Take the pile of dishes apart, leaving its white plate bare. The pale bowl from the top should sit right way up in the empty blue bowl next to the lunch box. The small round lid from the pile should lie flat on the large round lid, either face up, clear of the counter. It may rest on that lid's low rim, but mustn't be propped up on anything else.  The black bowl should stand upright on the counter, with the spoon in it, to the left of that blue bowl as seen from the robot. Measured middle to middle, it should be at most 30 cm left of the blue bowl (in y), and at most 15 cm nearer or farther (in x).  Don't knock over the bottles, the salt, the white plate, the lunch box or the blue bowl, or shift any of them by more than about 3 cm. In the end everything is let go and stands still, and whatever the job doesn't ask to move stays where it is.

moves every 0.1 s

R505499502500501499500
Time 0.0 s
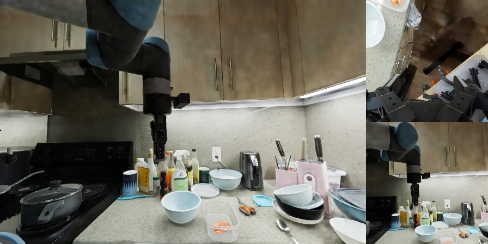C496 R484518337501600502527502404085

R518497508500504498500
R538494517499508496500
R563493529499513493500
R589493541499519490500
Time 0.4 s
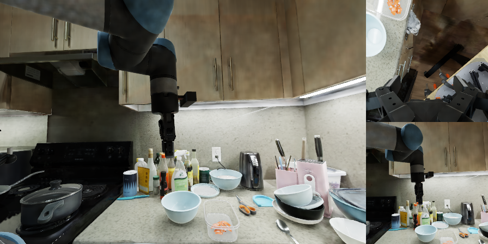C496 R492517341504600502521501402085

R613496553499524487500
R594498545499520489500
R609504552500523488500
R623513560501526486500
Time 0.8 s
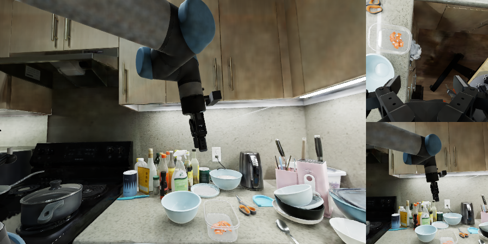C496 R517516353514599499503499400085

R600513549501522489500
R616523557502525486500
R627535563504528485500
R602531551503523487500
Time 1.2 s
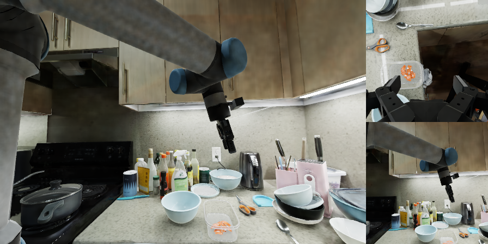C496 R541519365523597497485501401085

R613544556505526486500
R617555558506528484500
R593547546505522488500
R597557548506524486500
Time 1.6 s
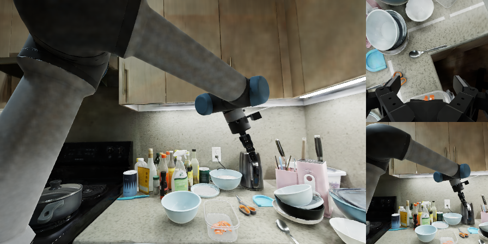C496 R571531380535593495462509408085

R594565546507524486500
R593572546508525485500
R586573542508524486500
R571567535507521488500
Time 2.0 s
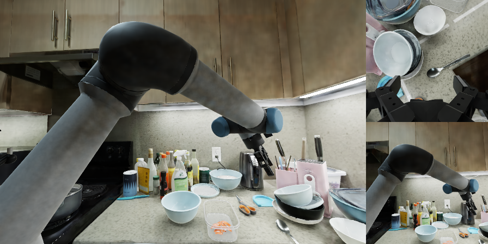C496 R593546391545589493446520418085

R552553525505515491500
R533537516503510494500
R518523509502506497500
R509513505501503498500
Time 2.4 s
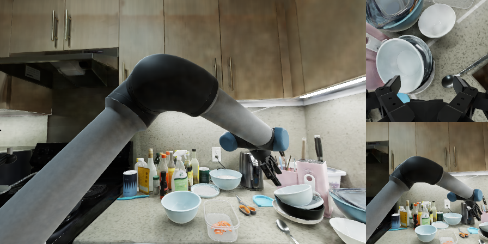C496 R603556396550586491440527425085

R503508503
R501505501
R500504501
R500503500
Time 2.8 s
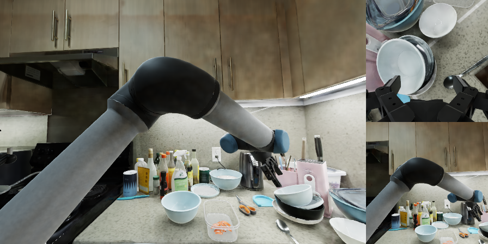C496 R604557396550586491439528426085

R499503500
R499502500
hold
hold
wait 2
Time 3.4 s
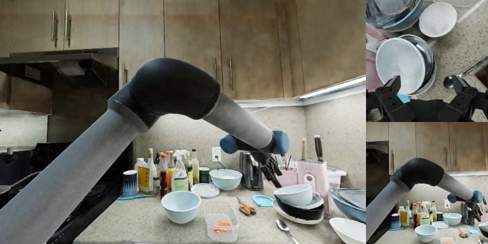C496 R604557396550586491439527426085

R503505500501500501476
R506510501502500501476
R509515502502499501476
R509513501
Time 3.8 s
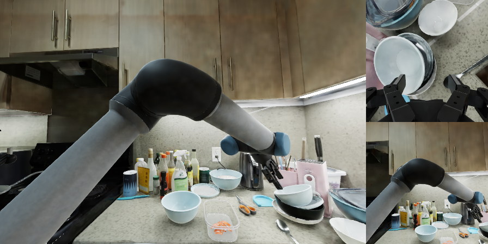C496 R605559397549586491439527426065

R511514501502499500465
R512514501502500500474
R513516501503500500474
R514518502503500500474
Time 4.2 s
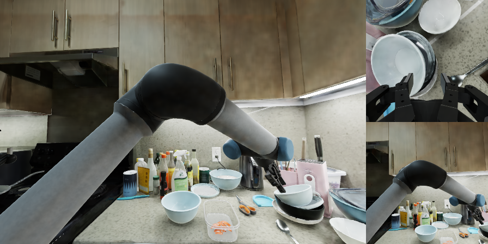C496 R607563397549587493439528426040

R513516501503500500489
R513516501
R513517500
R514518499
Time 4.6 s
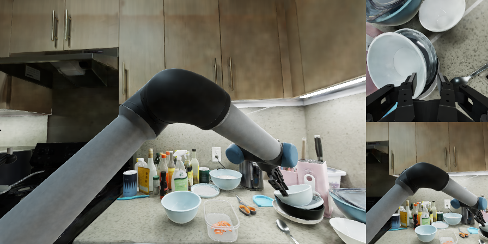C496 R609568397549587494439529426034

R513515499
R511512499
R510510499
R508507499
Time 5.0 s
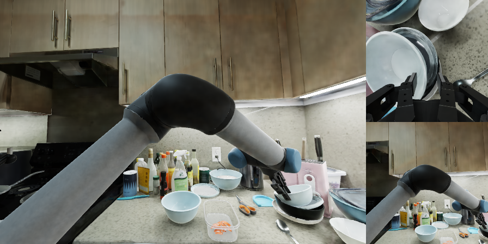C496 R611572397549587495439529426034

R507505499
R506503499
R505501499
R504499499501500500466
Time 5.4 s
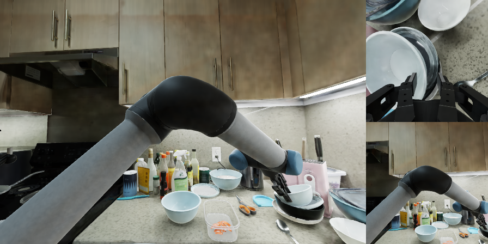C496 R612573397549587495439529426034

R503498500501500500466
R503498500501500500466
R502498500
R501499500500500500481
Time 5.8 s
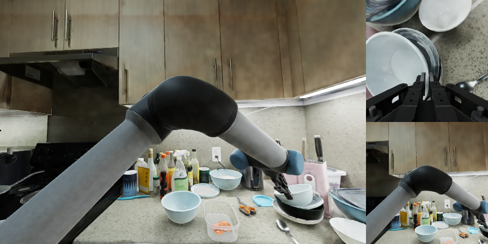C496 R613573397549587495439530426005

R500500500500500500495
R500500500500500500494
R499500500500500500494
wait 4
R500493500
R500485500
R495471498501500501494
R490458497503500502494
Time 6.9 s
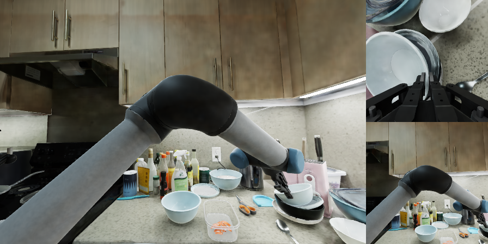C496 R612571397548587495439530426005

R480451493507500505494
R471448490510500508494
R469454489511500508495
R469460489510500508495
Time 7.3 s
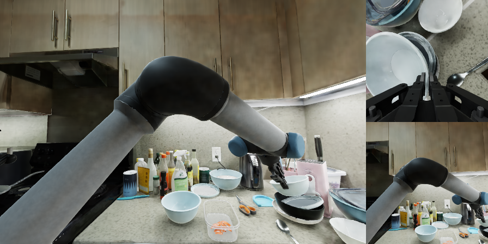C496 R607560395544590501438531428005

R477472491508500506495
R485481494505500504495
R491488496503500502495
R495492498
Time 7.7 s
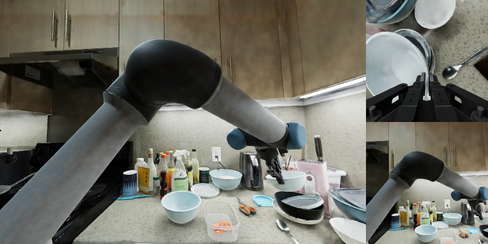C496 R603555394540591506437532430005

R498494498
R499495499
R500496499
R500497499
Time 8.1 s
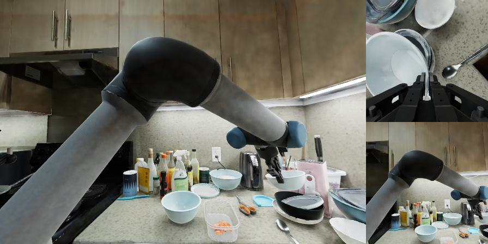C496 R602554393540592506436533430005

hold
hold
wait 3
R491501504
R466501515501499502495
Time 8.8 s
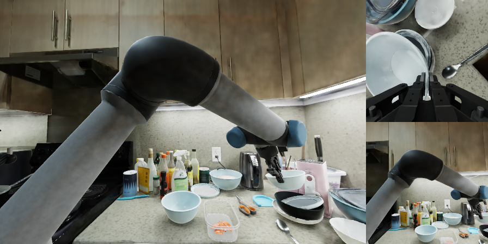C496 R602554393540592506436533430005

R429500528503497504495
R385499540504495506495
R397499535504495505495
R365501536505494507495
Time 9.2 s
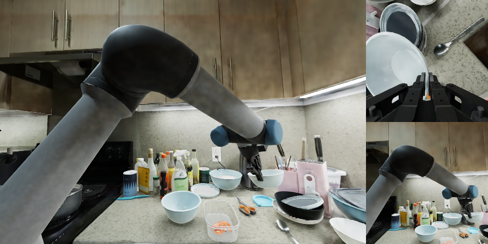C496 R581554401536593510437532429005

R396501526504495505495
R363504523504494507495
R393503516503495505495
R361507510504494507495
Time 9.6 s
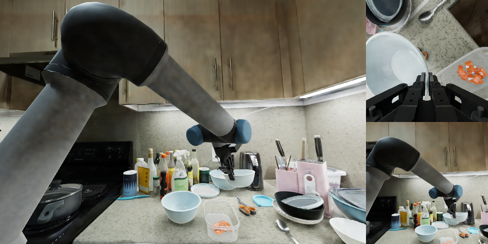C496 R552555406530594514438531427005

R392506506503495506495
R365510498503494508495
R396509496502496506495
R376513487502495507495
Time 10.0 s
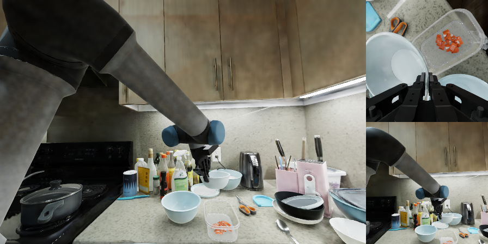C496 R524556406524595517440529426005

R369516479502495508495
R395513481502496506495
R401514477502496506495
R424511480501497505495
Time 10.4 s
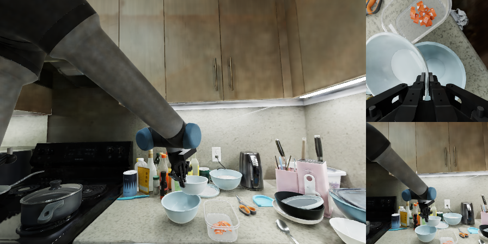C496 R497560401518596519441526424005

R447508486501497503495
R466505491
R481503496
R490501498
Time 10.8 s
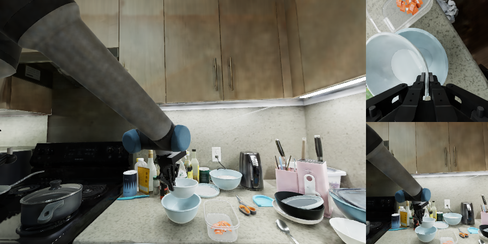C496 R487561398516597520442526423005

R495501500
R497500501
R498500501
hold
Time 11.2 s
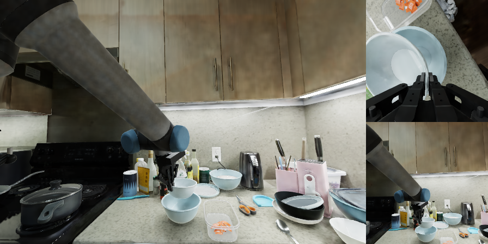C496 R486561398516597520442526423005

hold
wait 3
R501506500
R501512500
R501518500
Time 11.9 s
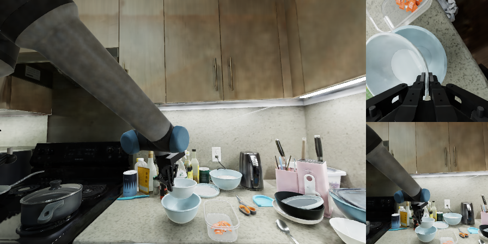C496 R486562398516597521442526423005

R501518500
R501521499
R500523499
R500525499
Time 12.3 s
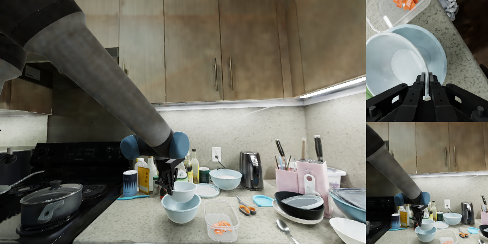C496 R486566398516596521442526423005

R500526499
R501525499
R501525499
R501525499
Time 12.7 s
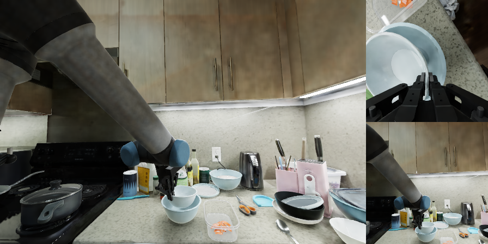C496 R486572398516596521442526423005

R501526499
R501524499
R501521499
R501518499
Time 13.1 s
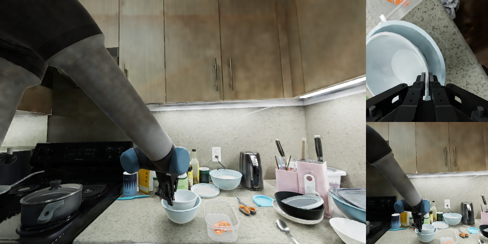C496 R486577398516596521442526423005

R501514499
R501511499
R501508499
R501506499
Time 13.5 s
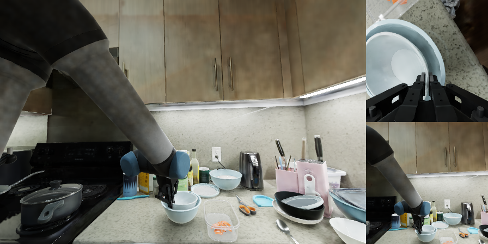C496 R486579398516596521442526423005

R501505499
R501504499
R502503501499501501514
R504502503499500500511
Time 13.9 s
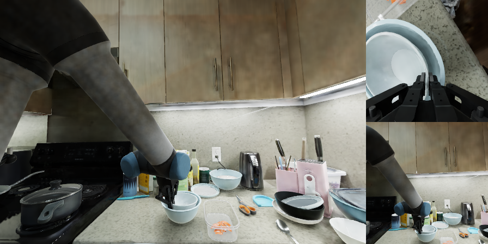C496 R486580398516597520442526423005

R503501503499500500511
R503500503500500500511
R501489500
R499478498
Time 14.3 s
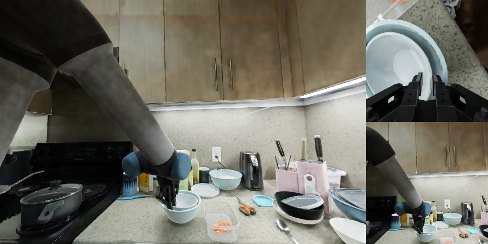C496 R486580399516597520442525423016

R508461499500500500508
R517446500500500500508
R524443503500500500512
R528445504500500500511
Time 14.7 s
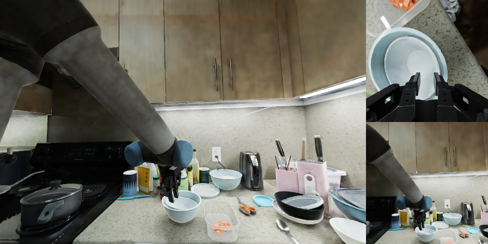C496 R489572399515597520442525423024

R523458504
R516471503
R509482502
R505489501
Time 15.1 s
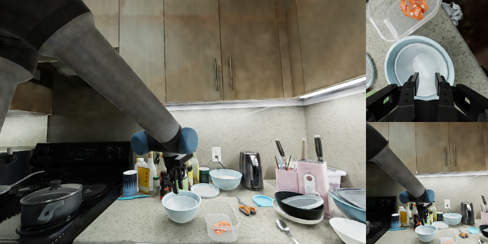C496 R494563399515597519442525423028

R502493501
R501495500
R500497500
hold
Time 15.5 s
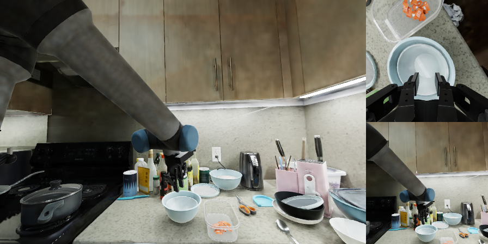C496 R494561399515597520442525423028

hold
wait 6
R503501502
R513499506499498499500
R528496512498495498500
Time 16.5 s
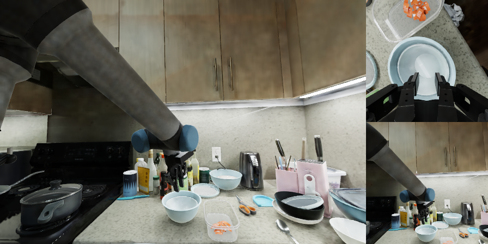C496 R495561400516597520442525423028

R548492519496491496500
R569489525494488495500
R590487530492484494500
R609487531490481493500
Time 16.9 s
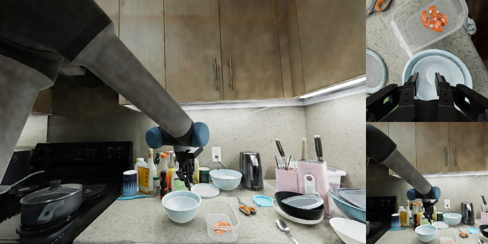C496 R509559406518597518451524416028

R626488530488478493500
R602491521491482494500
R611493517489480495500
R621496511488479495500
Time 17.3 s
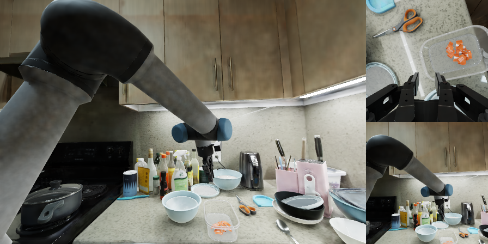C496 R536556412520597513467519408028

R637498505486476495500
R612499502489480496500
R619502494488479497500
R623506486487478497500
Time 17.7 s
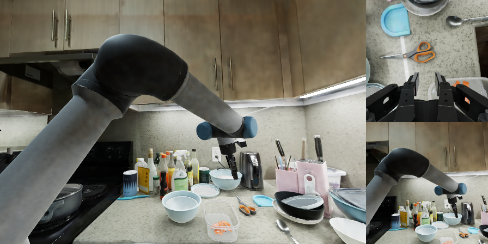C496 R565556414522597507485511402028

R633509477485475498500
R606509479488480498500
R607511471487479499500
R604514465487479500500
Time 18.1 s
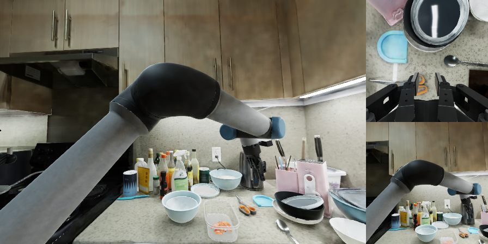C496 R592558409524597501503500400028

R605516458487479500500
R602518452487479501500
R593519451488480502500
R579518453489482502500
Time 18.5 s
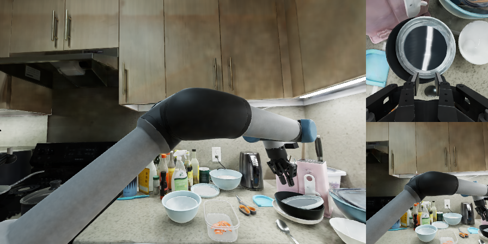C496 R616561399524597495521490403028

R563516459491485502500
R545513468493489502500
R529509478495493501500
R517506486497496501500
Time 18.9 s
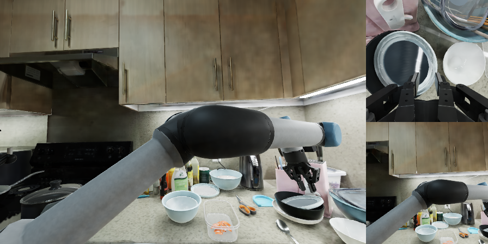C496 R629564392523597492531484406028

R509504492
R505503495
R503503496
R502502497
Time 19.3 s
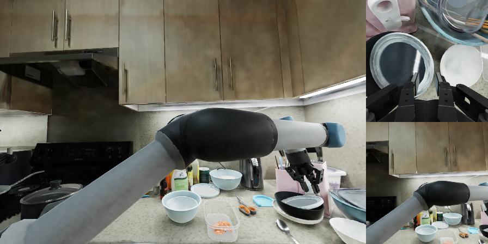C496 R630564390523597491532484407028

R501502498
R501502498
R500501499
hold
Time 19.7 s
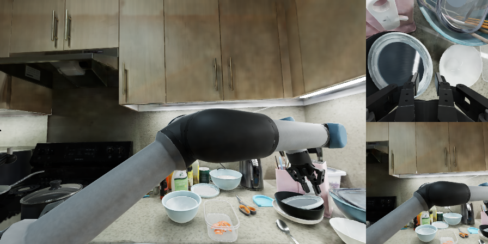C496 R630565390523597491532483407028

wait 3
R502505500500498499500
R505510499499497499500
R507515498499495498500
R507514498499495498500
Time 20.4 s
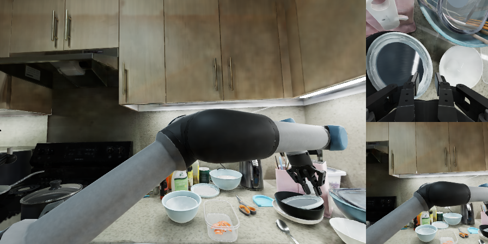C496 R631567390524597491534483408028

R508517497499495498500
R508519497499496499500
R508521497499496499500
R507520497499497499500
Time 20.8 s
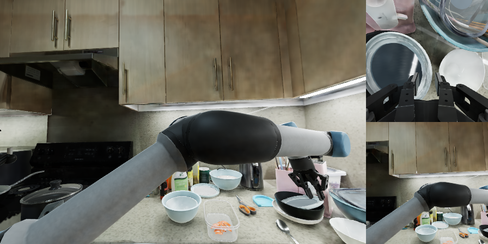C496 R633571389525596491537482409028

R506518498
R505516498
R504512498
R503510499
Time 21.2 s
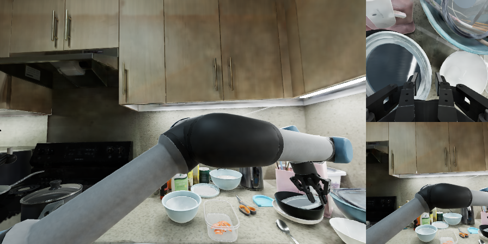C496 R634574388526596491538481410028

R502507499
R501505499
R501503500
R501502500
